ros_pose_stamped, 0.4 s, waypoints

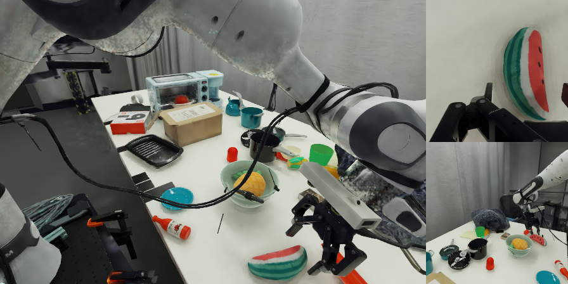R 500 -302 59, -47 20 -86, 38 93 1, 80. Camera 212 -412 470, 47 72 -50, 84 -55 0
pose: {position: {x: 0.4998, y: -0.3018, z: 0.0593}, orientation: {x: -0.184, y: -0.947, z: -0.053, w: 0.258}}
gripper: {position: 0.0798}

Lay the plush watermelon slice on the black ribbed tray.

pose: {position: {x: 0.4815, y: -0.2910, z: 0.0187}, orientation: {x: -0.177, y: -0.952, z: -0.047, w: 0.244}}
gripper: {position: 0.0802}
